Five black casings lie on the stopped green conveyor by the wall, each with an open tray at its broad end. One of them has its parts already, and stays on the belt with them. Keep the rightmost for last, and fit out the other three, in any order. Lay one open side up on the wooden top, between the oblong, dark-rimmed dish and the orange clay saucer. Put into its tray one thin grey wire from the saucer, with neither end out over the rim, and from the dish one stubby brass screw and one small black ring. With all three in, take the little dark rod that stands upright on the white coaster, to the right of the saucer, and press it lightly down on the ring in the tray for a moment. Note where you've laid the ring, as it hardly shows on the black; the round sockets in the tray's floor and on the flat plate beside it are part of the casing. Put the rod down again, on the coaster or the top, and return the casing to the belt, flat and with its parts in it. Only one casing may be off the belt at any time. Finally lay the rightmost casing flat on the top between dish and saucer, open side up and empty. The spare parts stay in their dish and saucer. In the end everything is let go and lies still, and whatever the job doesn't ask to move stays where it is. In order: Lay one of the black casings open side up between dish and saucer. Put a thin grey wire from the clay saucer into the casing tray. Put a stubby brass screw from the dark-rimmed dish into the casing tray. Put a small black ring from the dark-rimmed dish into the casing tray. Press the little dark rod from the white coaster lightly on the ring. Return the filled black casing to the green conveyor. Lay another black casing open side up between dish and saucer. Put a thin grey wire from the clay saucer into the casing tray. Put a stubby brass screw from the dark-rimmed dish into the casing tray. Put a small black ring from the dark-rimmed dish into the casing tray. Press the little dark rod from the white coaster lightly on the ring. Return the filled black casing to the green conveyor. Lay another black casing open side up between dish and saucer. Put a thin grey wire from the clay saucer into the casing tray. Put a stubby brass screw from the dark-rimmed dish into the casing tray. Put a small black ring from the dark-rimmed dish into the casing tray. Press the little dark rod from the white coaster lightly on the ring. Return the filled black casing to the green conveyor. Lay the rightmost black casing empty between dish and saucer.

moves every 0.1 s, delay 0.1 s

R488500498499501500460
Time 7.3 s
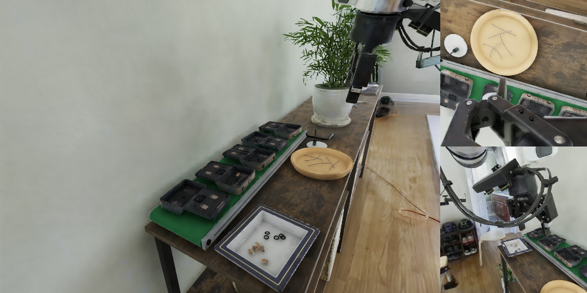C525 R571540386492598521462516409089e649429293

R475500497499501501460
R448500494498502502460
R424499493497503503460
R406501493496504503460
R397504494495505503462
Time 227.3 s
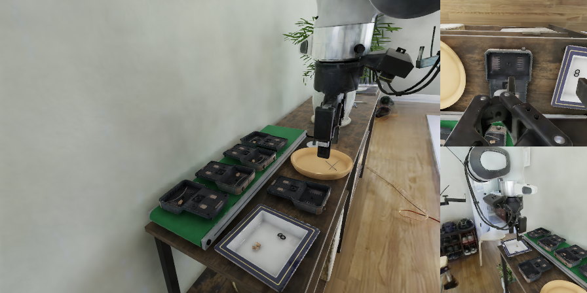C525 R550559358500600500444500417071e633430301

hold
hold
hold
hold
hold
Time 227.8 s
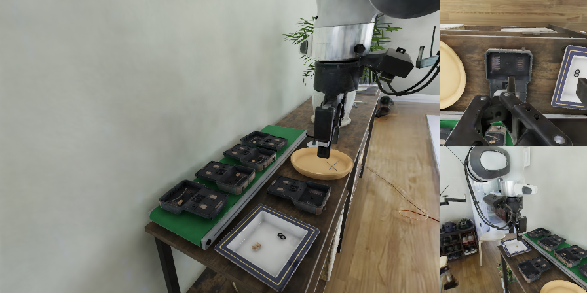C525 R550559358500600500444500417071e633430301

hold
hold
hold
hold
hold
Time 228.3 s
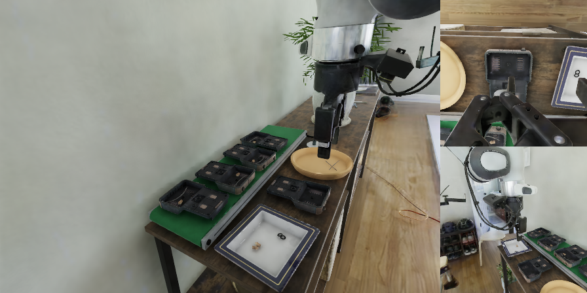C525 R550559358501600500444500417071e632430301

done
